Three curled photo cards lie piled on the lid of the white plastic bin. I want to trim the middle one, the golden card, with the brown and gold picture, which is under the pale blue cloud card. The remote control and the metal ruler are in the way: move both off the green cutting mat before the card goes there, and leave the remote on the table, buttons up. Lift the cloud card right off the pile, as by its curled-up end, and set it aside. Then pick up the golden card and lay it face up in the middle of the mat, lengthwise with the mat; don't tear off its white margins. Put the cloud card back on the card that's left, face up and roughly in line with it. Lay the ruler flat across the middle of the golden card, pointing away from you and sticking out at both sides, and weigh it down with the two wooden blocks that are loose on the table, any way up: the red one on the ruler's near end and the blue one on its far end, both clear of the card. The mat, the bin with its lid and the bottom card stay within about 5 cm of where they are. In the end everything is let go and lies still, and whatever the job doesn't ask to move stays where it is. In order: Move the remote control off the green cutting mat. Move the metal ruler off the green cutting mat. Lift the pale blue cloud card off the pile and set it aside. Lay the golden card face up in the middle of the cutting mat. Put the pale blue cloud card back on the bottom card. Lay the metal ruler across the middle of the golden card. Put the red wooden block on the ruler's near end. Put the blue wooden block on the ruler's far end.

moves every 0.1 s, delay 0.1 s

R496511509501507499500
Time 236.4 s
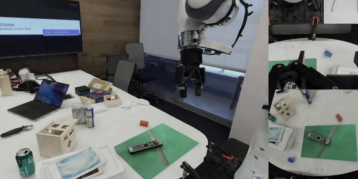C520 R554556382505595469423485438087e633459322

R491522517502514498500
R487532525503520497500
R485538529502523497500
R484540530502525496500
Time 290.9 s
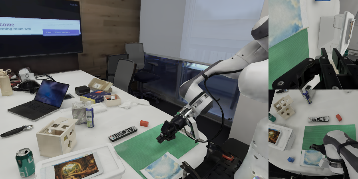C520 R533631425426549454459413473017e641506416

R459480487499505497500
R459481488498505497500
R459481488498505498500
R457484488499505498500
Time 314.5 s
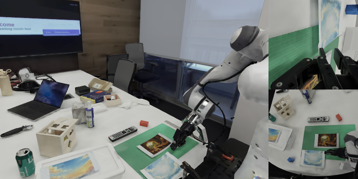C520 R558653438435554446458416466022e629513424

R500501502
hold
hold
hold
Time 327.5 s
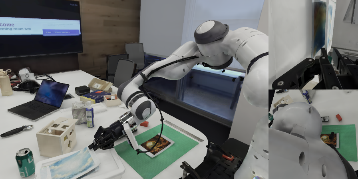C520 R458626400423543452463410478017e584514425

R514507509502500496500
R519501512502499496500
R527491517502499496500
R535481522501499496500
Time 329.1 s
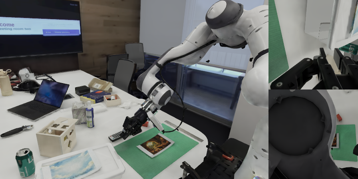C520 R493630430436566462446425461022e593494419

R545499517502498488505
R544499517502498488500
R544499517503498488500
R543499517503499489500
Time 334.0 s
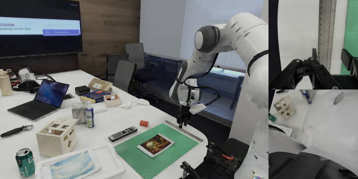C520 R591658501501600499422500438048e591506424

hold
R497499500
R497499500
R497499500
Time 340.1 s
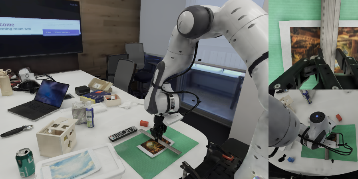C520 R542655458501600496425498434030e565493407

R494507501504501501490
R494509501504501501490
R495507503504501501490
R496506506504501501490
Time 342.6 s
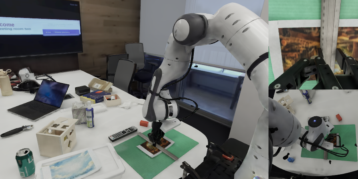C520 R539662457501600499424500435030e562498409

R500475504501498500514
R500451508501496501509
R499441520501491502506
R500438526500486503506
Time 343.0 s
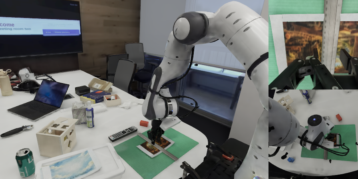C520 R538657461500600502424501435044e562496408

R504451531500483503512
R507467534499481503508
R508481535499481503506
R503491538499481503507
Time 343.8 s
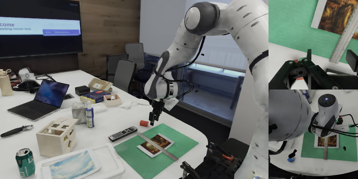C520 R537641485493600507447502415065e573491411

R487508541499487502500
R484511542499490502500
R482513542498491501500
R482513540498493501500
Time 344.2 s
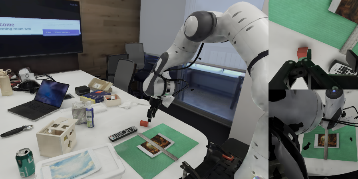C520 R533642496490599507456502410065e574498415

R487512531498494500500
R490511528499495500500
R492509525498496500500
R493507523498496500500
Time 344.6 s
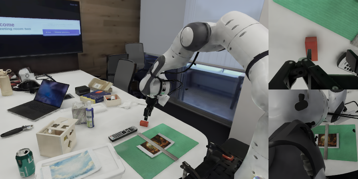C520 R528644505489599507459502409065e573506418

R495506520498496500500
R497505518499496500500
R499505515499496500500
R500504513498497500500
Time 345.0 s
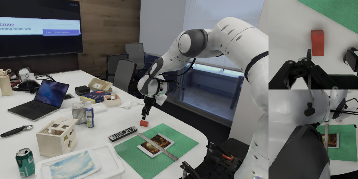C520 R525646510488599507461502408065e572512420

R500503512498497500500
R500503512498497500500
R501502511498497499500
R503502508498497499500
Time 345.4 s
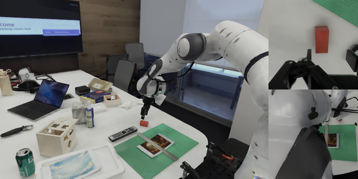C520 R523647513488599507461502408065e572515421

R505501505498497499500
R506501503498498499500
R506500502
R506500502
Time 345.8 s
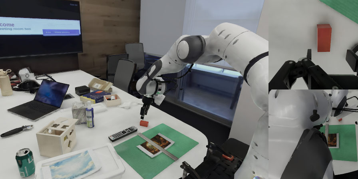C520 R523647514488599506462501407065e572517421

R506499502
R504499502
R502500500
hold
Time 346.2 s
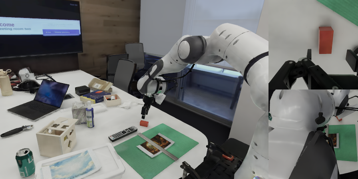C520 R524647515488599505463500407065e573518422

R498501498
R498500499
R500500500
hold
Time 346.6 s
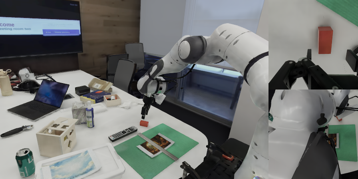C520 R524647515488599505463500407065e573518422

hold
R500511500500499500500
R500523500
R500531501500498500500
R499534502501498500500
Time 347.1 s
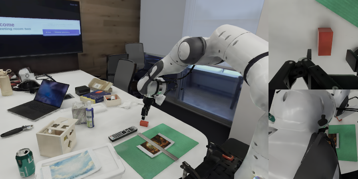C520 R524651514488599504464499407065e573521422

R498530504
R497525505
R497519506
R496514506
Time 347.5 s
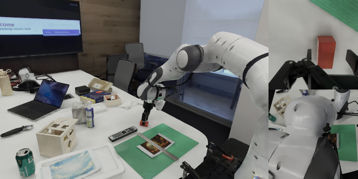C520 R525660513489599503466499406065e573528423

R496510506
R496507506
R496505505
R497503504
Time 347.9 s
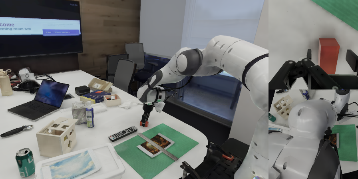C520 R525662514489599503466499406065e573531423

R497502503502500501460
R497501503502500501460
R497500503502500501460
R497500503502500501460
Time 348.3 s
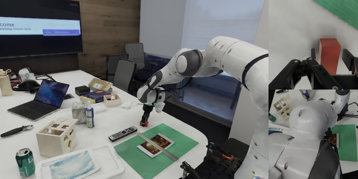C520 R524663514488599503466499406043e573532423

R498501503502500501460
R499501502501500500466
R500501501501500500470
R500501501500500500470
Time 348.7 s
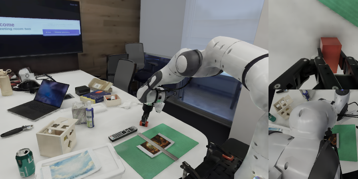C520 R524662515488599505466500406030e573532423

R500501500500500500470
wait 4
R502478495
R504456491500502500490
R510451477500504500490
R516451462498506499490
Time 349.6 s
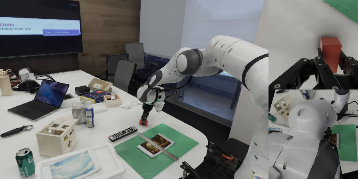C520 R523660516487599507466502406030e573529423

R519460455497507499490
R523472446497510499490
R525480441497511500490
R527485438497512500490
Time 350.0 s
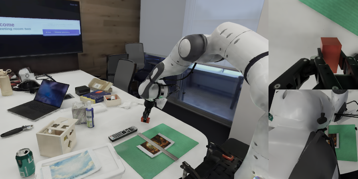C520 R526652509488599508462503407030e574515421

R528486436497513500490
R528484437497513500490
R527483438497513499490
R527481439498513499490
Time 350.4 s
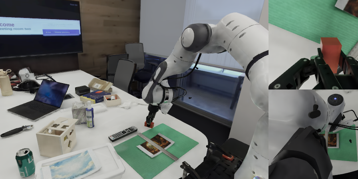C520 R533653493488599508454501411030e574505419

R527481439498514499490
R527482440498513500490
R528482440498513500490
R528482440499513500490
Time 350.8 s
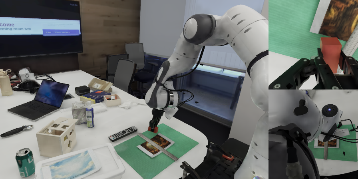C520 R537653481489599508447501415030e575499416

R528482442499513500490
R528483442498514500490
R529483443498514500490
R529483445498514500490
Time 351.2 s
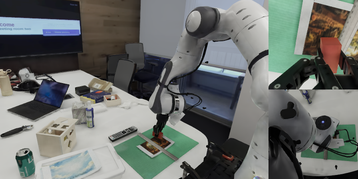C520 R543653467490599509440501420030e575494414

R530483445499513500490
R530483445499513500490
R530484446499513500490
R529486447499513500490
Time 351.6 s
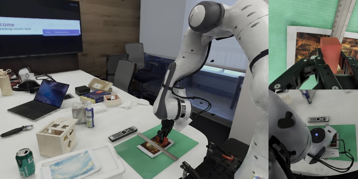C520 R548653454490599510433501426030e577491413

R529488450499512500490
R524488462499510500490
R521494469498508499490
R519499475499507499490
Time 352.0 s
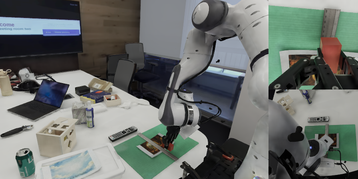C520 R554653441491599511428500431030e580490414

R517503477499507499490
R515504479499506500490
R513505484499505500490
R511504489499505500490
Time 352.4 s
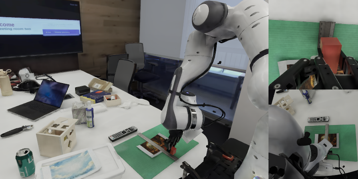C520 R556655436491599511426501433030e581492415

R510503493499504500490
R508502494499504500490
R507502496500504500490e500501501
R506502497500504500490e499502501
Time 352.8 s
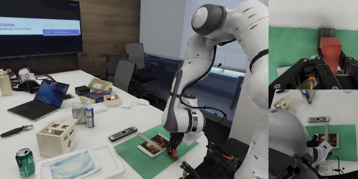C520 R557657435491599510426500433030e581494416

R507503498500503500490
R508504498500503499490
R508505498500503499490
R507506498500504499490
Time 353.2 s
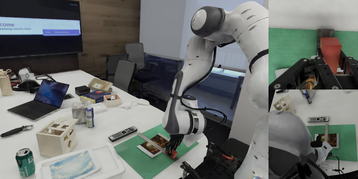C520 R556659435491599510426500433030e581496417

R507504499500503499490
R507502499500503499490
R507499499500503499490
R508497499500503499490
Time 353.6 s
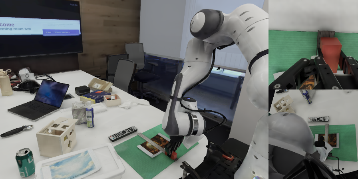C520 R556661435491599510425500433030e581497418

R508497498500503499490
R507497498
R505497497
R504497496
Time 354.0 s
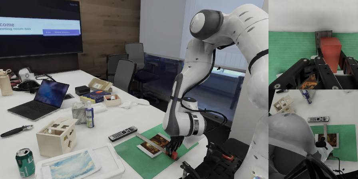C520 R558661436491599511424500435030e581497418

R503497496
R502497496
R501496498
R500497499
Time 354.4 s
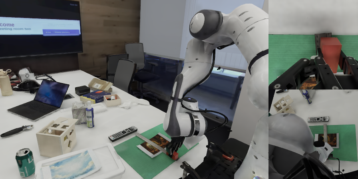C520 R558661434492599511424501436030e580497418

R500497500
R499498501
hold
hold
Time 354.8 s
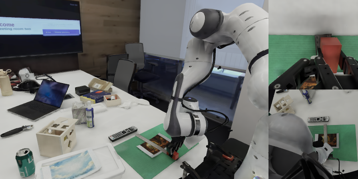C520 R559660434492599511424501435030e580497418

hold
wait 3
R501501501499496500490
R503502503499493500490
R504503504499492500490
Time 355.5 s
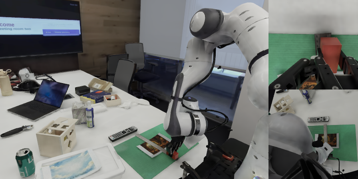C520 R558660435492599510424501434030e580496417

R505503505500493500490
R504504505500494500490
R503505504500496500490
R503504504500497500490
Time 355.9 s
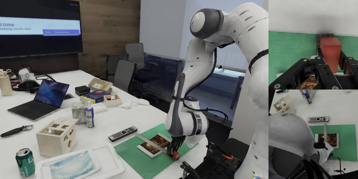C520 R559660435491599510428501431030e581496417

R502504504
R502504504
R502504504
R502504504
R502504504
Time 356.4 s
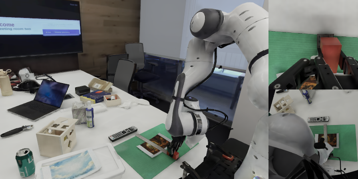C520 R559660435492599510429501430030e581496418

R501504503
R500504502
R499504500
R498504499
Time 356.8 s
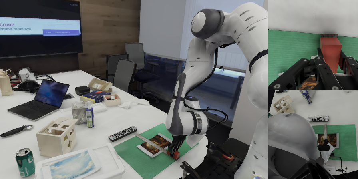C520 R560660436492599510429501429030e582497418

R497503498
R498502498
R498502498
R499502499
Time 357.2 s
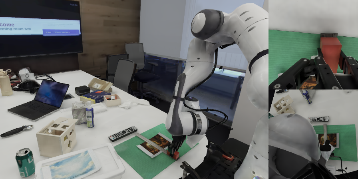C520 R560661436491599509429501429030e582497418

R499502499
hold
R500501499500500500526
R500501499500500500526
R499483498500499500526
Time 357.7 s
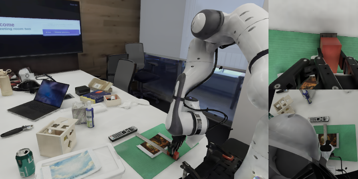C520 R559661436491599509429500429033e582497418

R498464498500499500519
R492447491500496499511
R489434480500492497500
R484438468499489496500
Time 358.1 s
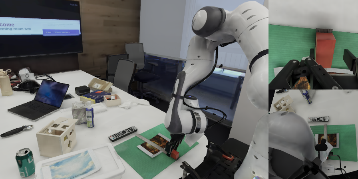C520 R556655435489599509432499427056e581492414

R480448460499486494500
R480459457499486494500
R480468457499486494500
R482473460499486494500
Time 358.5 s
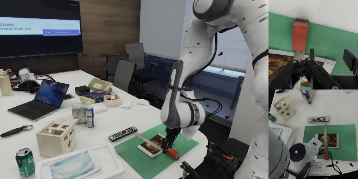C520 R546645423491599506443500418056e574481403

R484475463500486494500
R483476465500486494500
R482475464500486494500
R481475465500486495500
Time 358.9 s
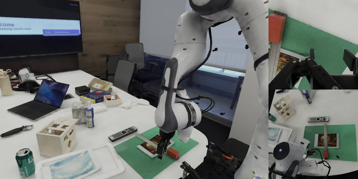C520 R538643412495600503457501410056e565477392

R480474465500486495500
R480473465500486495500
R480473465500486496500
R478474465500486496500
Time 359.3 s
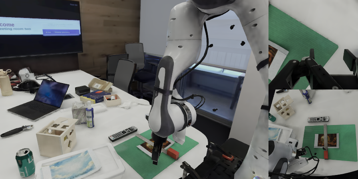C520 R530640401499600502472502404056e558473379

R477475464500486496500
R477477466499487496500
R474483465499488497500
R474488466499489497500
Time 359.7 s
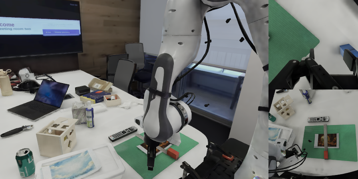C520 R523637391503600502487502401056e555470368

R476493470499490497500
R484494481500494497500
R488499487500496498500
R491504490500497498500
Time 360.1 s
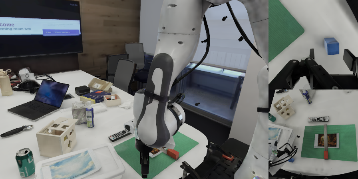C520 R515636381505600501501501400056e552470360

R492506491500497498500
R491507490500497498500
R491505490
R491503490500499498500
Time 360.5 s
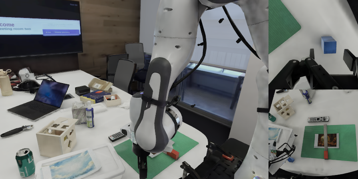C520 R514639379506600501505500400056e550473359

R492502491500499498500
R493501492
R493500493500499499500
R494499494
